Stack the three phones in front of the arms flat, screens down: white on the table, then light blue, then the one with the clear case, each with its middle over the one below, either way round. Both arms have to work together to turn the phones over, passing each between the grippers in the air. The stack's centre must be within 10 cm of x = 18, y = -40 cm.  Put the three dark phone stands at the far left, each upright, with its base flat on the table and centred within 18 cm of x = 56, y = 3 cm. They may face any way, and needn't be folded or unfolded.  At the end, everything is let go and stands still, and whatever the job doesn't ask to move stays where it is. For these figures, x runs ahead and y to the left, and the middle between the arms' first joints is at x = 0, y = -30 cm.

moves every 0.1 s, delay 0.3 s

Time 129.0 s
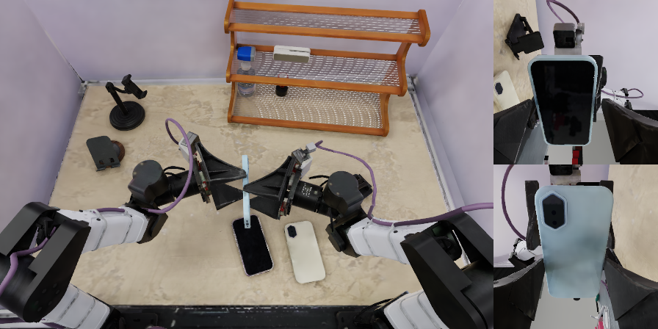C561 R496655318406504535503600497075 L495653324594501535500400502092

R530527474498492465490 L489536479489496539500
R529537470495491458490 L493544481487493545500
R531546465494492453490 L496551478486492549500
R536551461494493449490 L493555477485491551500
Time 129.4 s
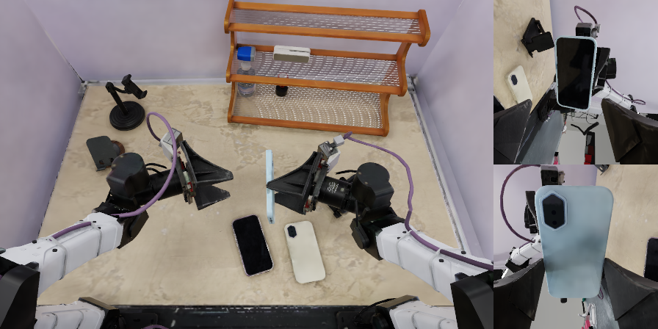C561 R509652319409514539517598505075 L487650321591515538517401498092

R539553458495494446490 L489553479486489551500
R540552456495494445490 L487548481489488550500
R537552455495494446490 L486545485490488548500
R538550459496495447490 L485544486491488546500
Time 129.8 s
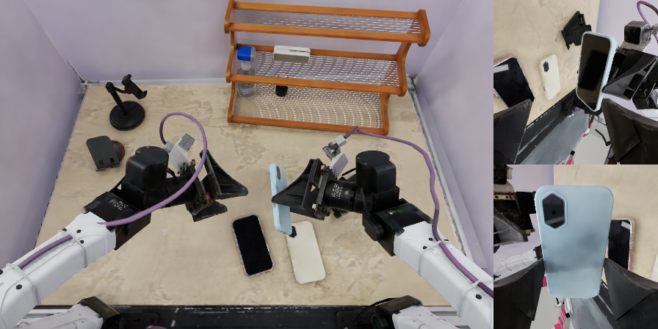C561 R516660314418545536551586508075 L490656314577551539554416506092

R537547466498497448490 L482537492493488537500
R537542473501498449490 L481528496495489527500
R533541482502500454490 L481519501496490517500
R530542488502501457490 L486512505498491511500
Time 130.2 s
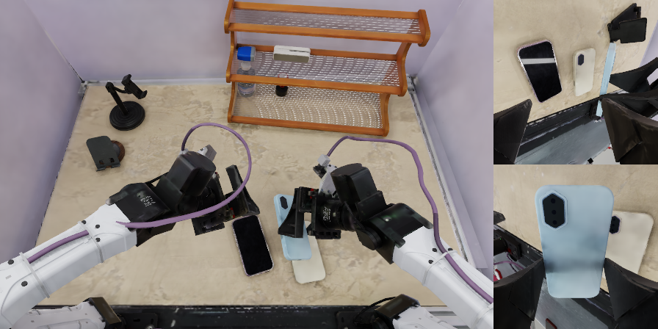C561 R523674302447579531584552513075 L492664307548580536582444512092

R526537495501504468490 L493508505498493507500
R522532497501505478490 L496507505498494505500
R519521499501506487490 L498507504498495504500
R515514498500505491490 L498507503499496503500
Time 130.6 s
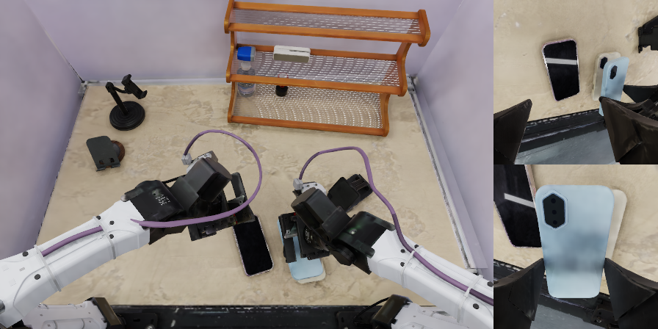C561 R528687295480593530597514521075 L488668306533587537589459517092

R512509496499504493490 L499504502
R510506495498503494490
R511506493498503494490
R512506492497502493490
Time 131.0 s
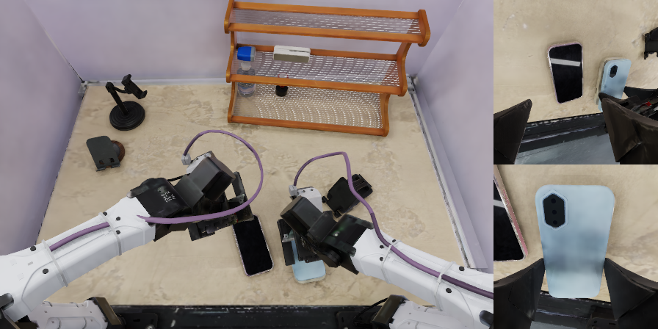C561 R530692296490594533598504519075 L487670307528589537590462521092

R512506492497502493490
R512506492496502494490
R511505492496502495490
R508503494497501496490
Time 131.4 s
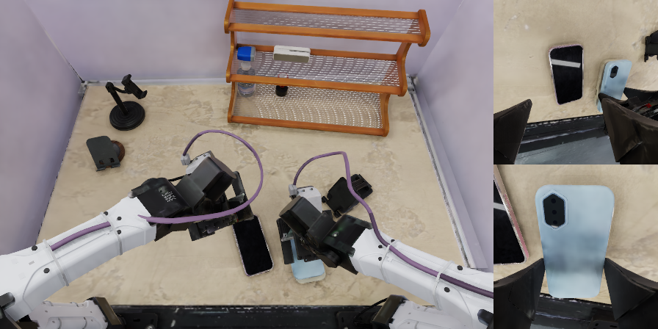C561 R530692297491593535598503518075 L487670307528589537590463523092

R506502496498501497490
R503501498
hold
hold
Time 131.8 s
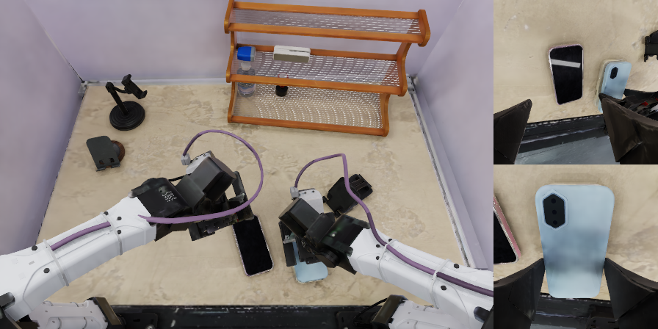C561 R532693295495595532599499517075 L487670307528589537590463522092

R498499501
R498499501
R498499501
R498499501
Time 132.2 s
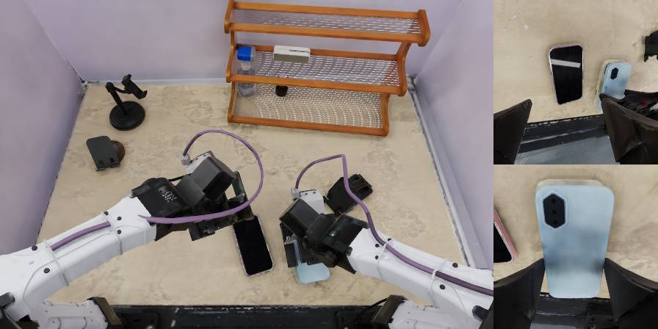C561 R533694295497595531599498516075 L487670307528589537590463522092

R498499501
R498499501
R499499501
R499499501
R499499501
R499499501
hold
R499499501
hold
R499501501
R499504501
R499504501
R499504501
R500504500500500501518
R500503500500500500518
R501503499500500500516
R503504498
R504504497
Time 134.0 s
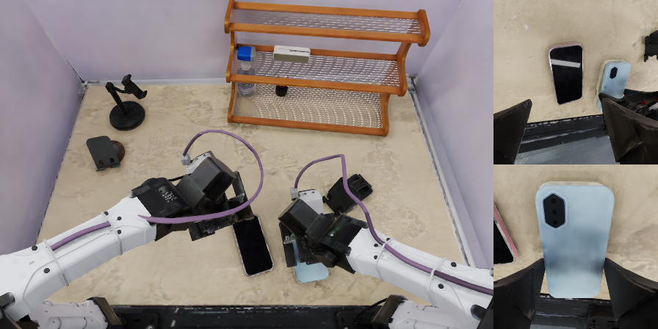C561 R532694295496595532599499516083 L487670307528589537590463522092

R503503497
R502501499
hold
hold
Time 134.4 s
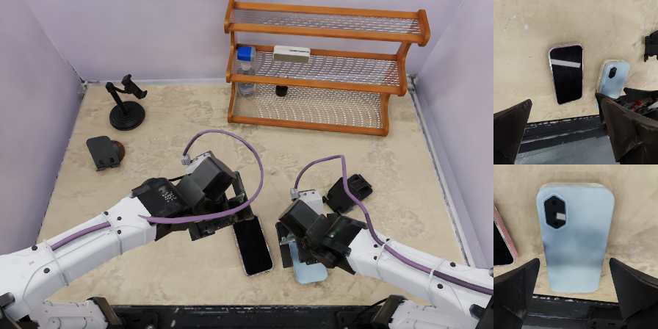C561 R533695295496595532599499516092 L487670307528589537590463522092

R501497499
R501494499
R501483499499500504500
R500472500499500509500
R501456505499500521500 L505507500499500503500
R501445509498499530500 L510513500499499506500
R506440517497497537500 L519530500498498514500
R508440519497493539500 L522544500497495522500
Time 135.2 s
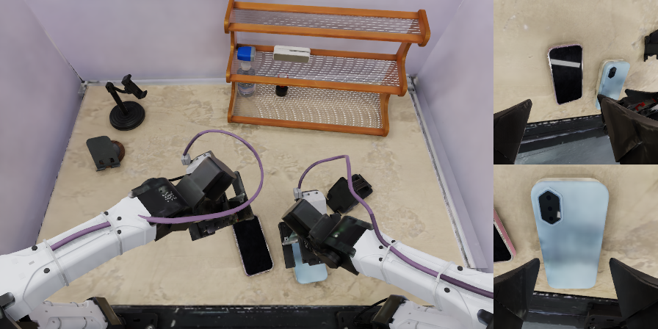C561 R534692295494595532599502514092 L487670307528589537590462522092

R510445522497489540500 L516551501497492528500
R508447521498486542500 L503553501498490531500
R500456514500485535500 L489537502500490526500
R492465507502485528500 L481520502501491520500
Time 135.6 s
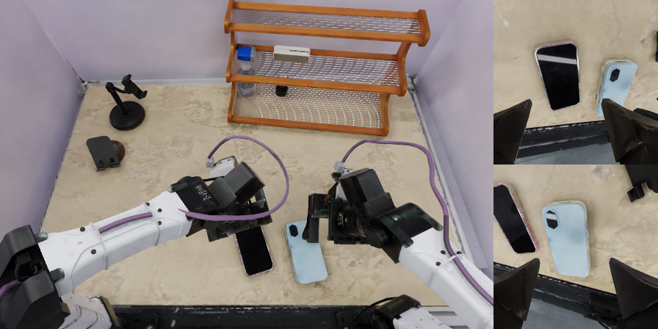C561 R542678304469589534595532502092 L497679306519592533594474519092

R484473497504485519500 L479505502502493513500
R484477496505488514500 L481498502502494509500
R488481498504491510500 L483499501502495507500
R491483500504494508500 L485500500501496506500
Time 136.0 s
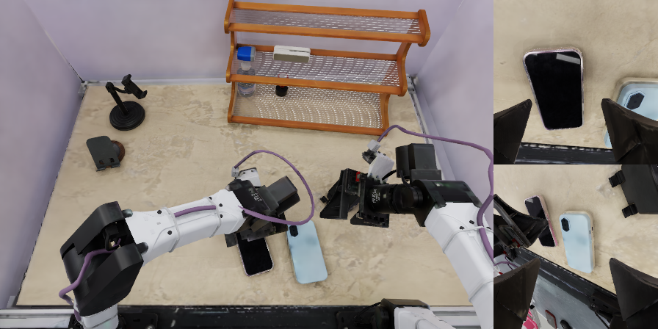C561 R547670310445578530582557502092 L500691306498595531597494523092

R493484501504495507500 L486500500501496506500
R493485501504496506500 L486500500501496506500
R494487501503497505500 L488500500501496505500
R495491500502497504500 L491500501501497503500
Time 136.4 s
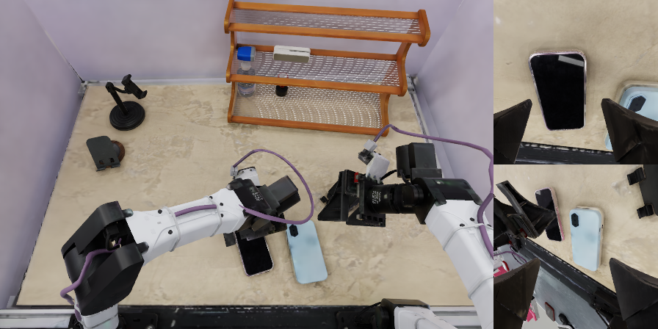C561 R545668309439575527579561507092 L499691307496595531597496525092

R497494499501498502500 L495500501
R499497499 L498500501
R500500500
hold
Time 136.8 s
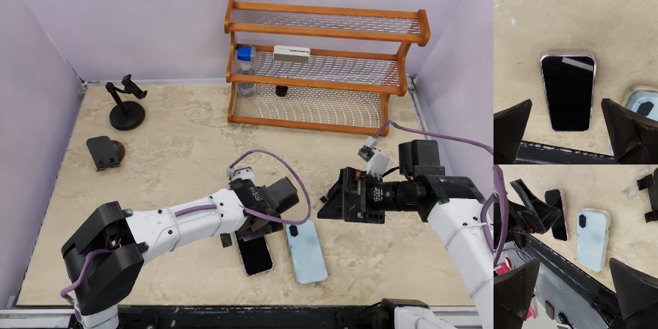C561 R543665309435571527576564511092 L496691307491594532596500528092

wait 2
L501503499
L502506497
L502512497
L502517497
L502523497
L503525497
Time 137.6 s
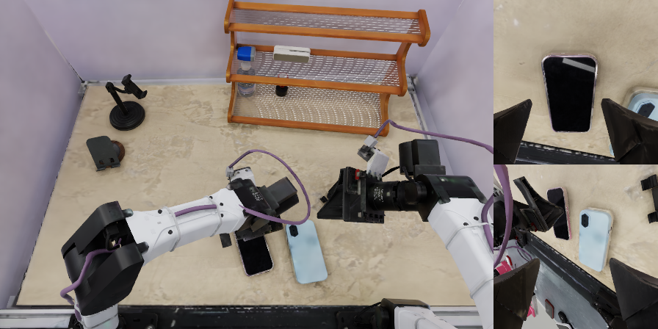C561 R543665309435571527575565512092 L496691307490594532596500528092

L504523498
L504519498
L504513498
L504509498
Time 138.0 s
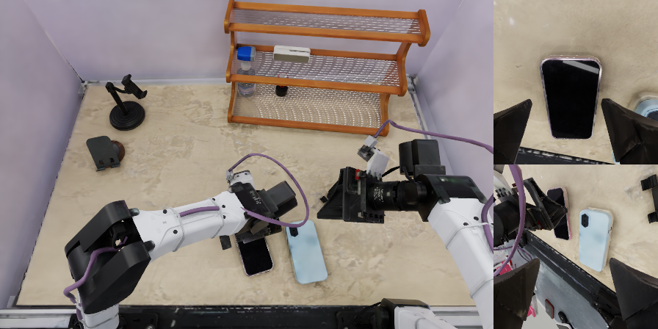C561 R543665309435571527575565512092 L496696306489594532596501529092

L503508498
L503507497
L502507497
L502507497
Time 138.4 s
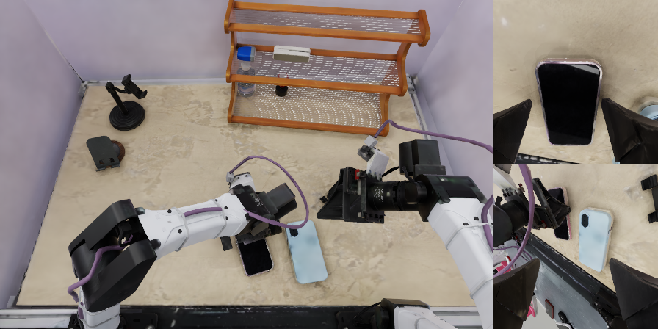C561 R543665309435571527575565512092 L496698307490594532596500529092

L501507497
L500505498
L500502499
hold
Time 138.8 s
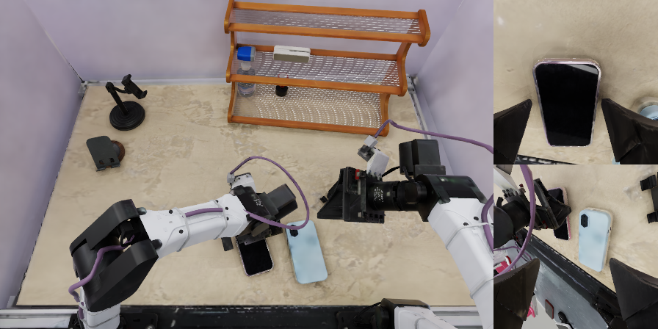C561 R543665309435571527575565512092 L497699306490594533596500529092

L500501499
L499502499
L499501499499501501460
L499502499499501501460
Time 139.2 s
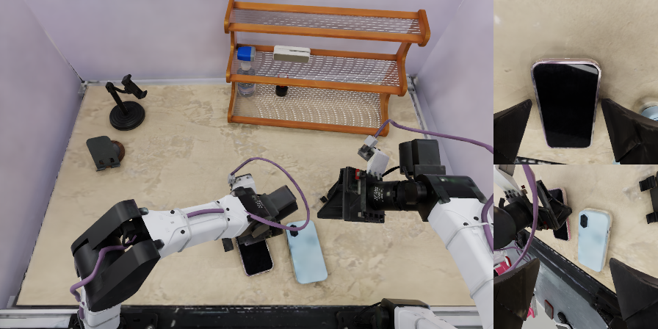C561 R543665309435571527576564512092 L497699306491594533596500528092

L498501498499501501470
L498501498499501501477
L498501498499501501476
L498501498499501501476
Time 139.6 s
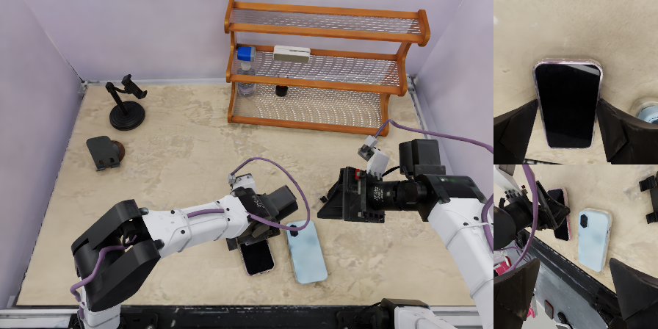C561 R543665309435571527576564512092 L497699307491594533596499528075

L498501498
L498501498
L498497498
L498492498
L498480499500501497490
L498467500501502492490
L496456503502503481490
L497445507504504471490
L501438516507505460490
L510435526510505453490
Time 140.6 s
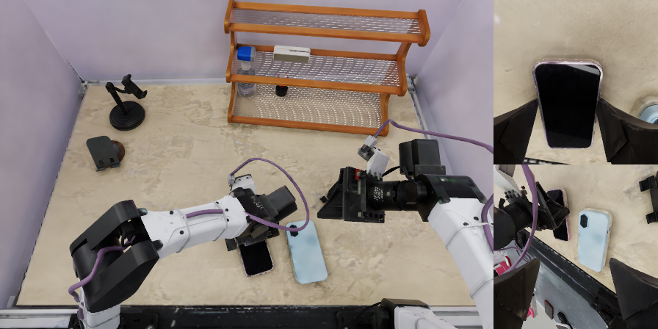C561 R543665309435571527576564512092 L496699305491594532596500527075

R492497502499501505500 L514437529511506449490
R485493505499502510500 L515438530512508447490
R466485510497503522500 L516436530513509446490
R448479514496503532500 L517432531515510445490
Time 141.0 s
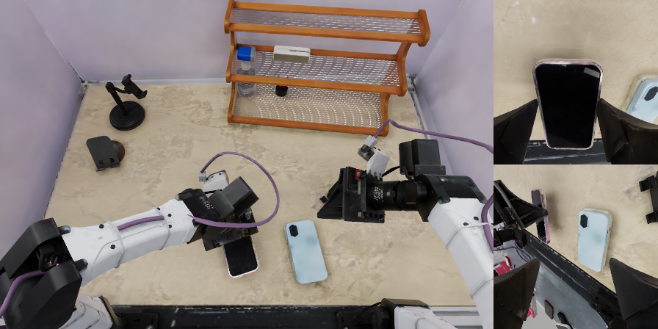C561 R543665309435571527576564512092 L487689305516594532593475526075

R435474516495503540500 L519425532517511444490
R431469518496504543500 L518420532519512442490
R434466519497505543500 L517416531521512442490
R438463520499505543500 L516412529522512443490
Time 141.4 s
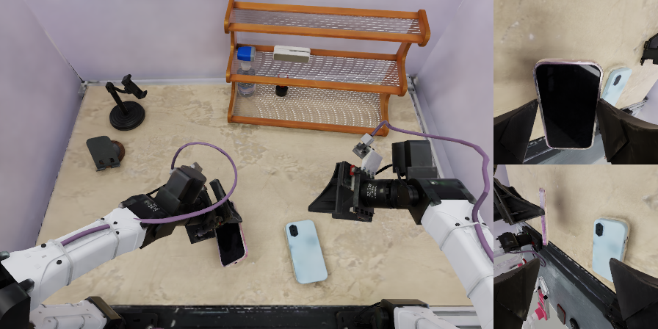C561 R535663312426561528565576506092 L483683310549580534576442527075

R446463518501505541500 L521411525523513445490
R451465514502505540500 L524415522522513447490
R461467509504504535500 L531424515521512455490
R469467506505504530500 L535428510520510461490
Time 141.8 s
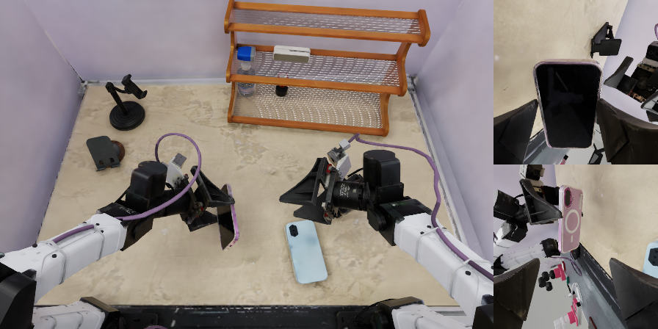C561 R517662315412536530536593496092 L483674318578550539544413522075

R481467505507504523500 L531434506519508470490
R490467505509504517500 L526438500518507478490
R498470506510504511500 L515441500518505483490
R499479504508503506500 L508445503517503486490
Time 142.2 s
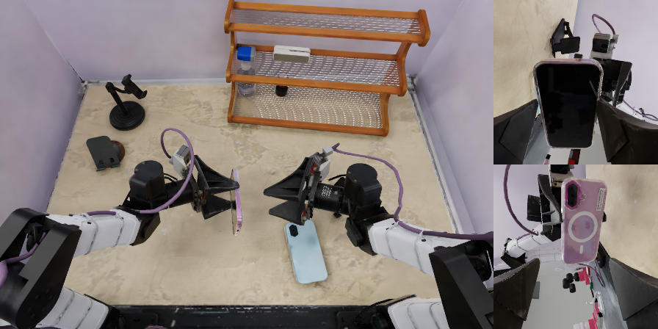C561 R506661317406515531513599489092 L490668324590522538516403518075

R499489502505502503500 L505451505516502488490
R499494501503501502500 L504456504514503490490
R499495501502501501500 L504458504514503490490
R499498500 L504458504514503491490
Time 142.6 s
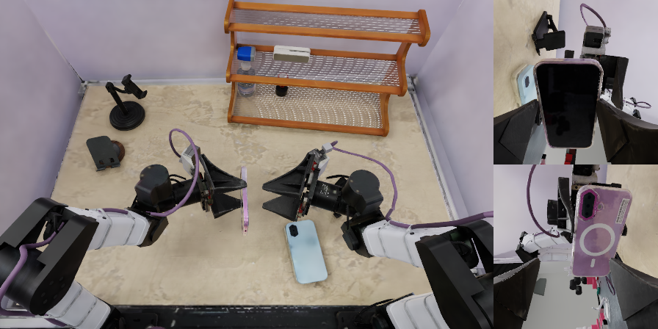C561 R505655318406504533502600495092 L494664323592513536508401514075

L503461503513502491490
L502468501511502493490
L500477499509501495490
L500483499507501497490
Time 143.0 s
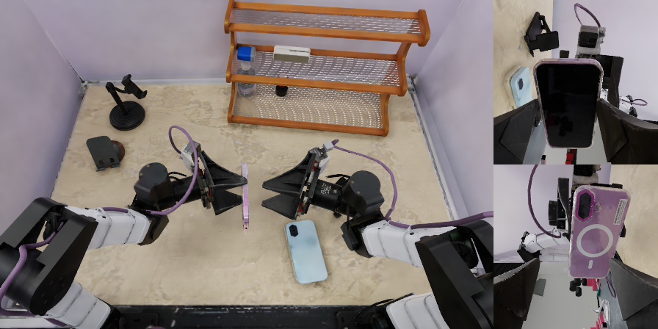C561 R505654318406502534501600497092 L495660324593508536505401510075

L500490500504500498490
L500497501
L499502502
L499504502
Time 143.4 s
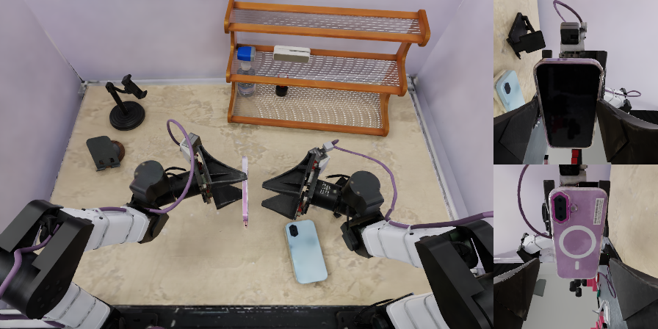C561 R505654318406502534501600497092 L496653324594501534500400502075

L499504502
L499504502
L499504502
L500504501
L500504501
L500504501
L499504501
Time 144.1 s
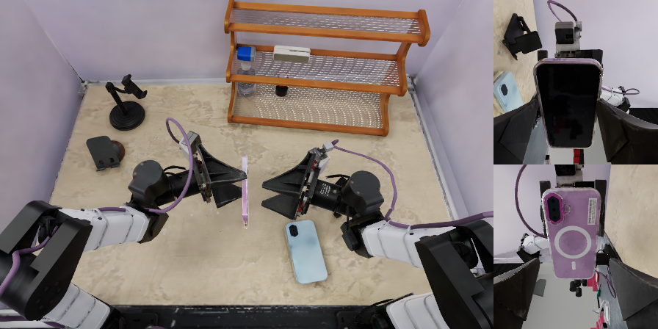C561 R505654318406502534501600496092 L496652324594499534499400501075

L500504500
L500504500
L500503500
L500503501
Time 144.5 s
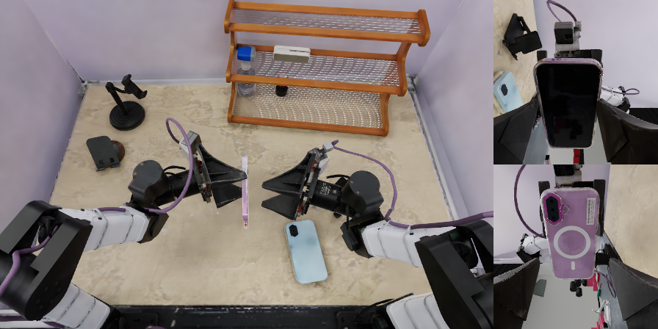C561 R505654318406502534501600496092 L496652324594499534499400501075

L500503500
L500502500
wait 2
R497499499501500500500
R493499498
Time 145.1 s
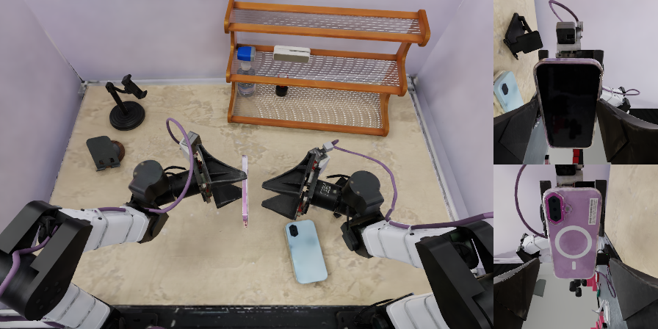C561 R505654318406502534501600496092 L496653324594500534499400502075

R486499498
R482500499502501500500
R479500502
R478499506502503500500
R482499510501504500500
R485498513501504500500
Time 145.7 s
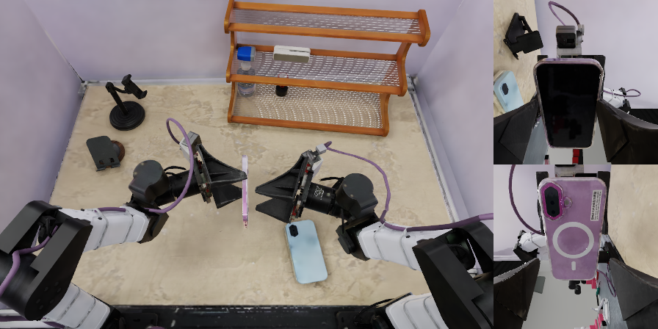C561 R500654315405502532501600497092 L496653324594500534500400502075

R491498514501504500500
R495499513501503500500
R497501512
R497501511
